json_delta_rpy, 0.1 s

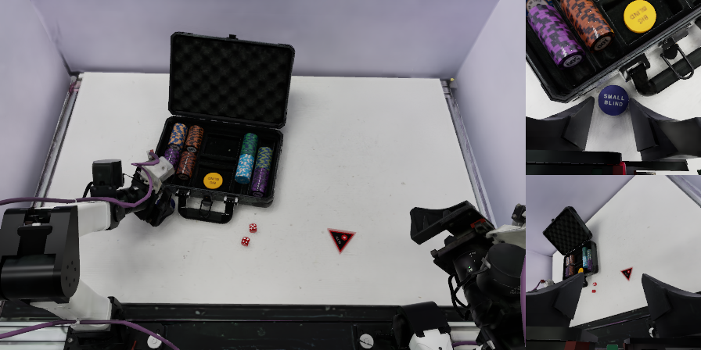R 134 -296 303, 94 -7 -34, -27 -77 -58, 91. L 326 244 19, 56 -53 -64, -68 -74 1, 58. Camera -164 9 954, 52 -1 -85, 0 -100 1

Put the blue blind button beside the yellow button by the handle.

{"left": {"position": {"x": 0.7, "y": 1.2, "z": -0.2}, "rotation": {"roll": 0.1, "pitch": -0.4, "yaw": 0.1}, "grip": 0.20}}
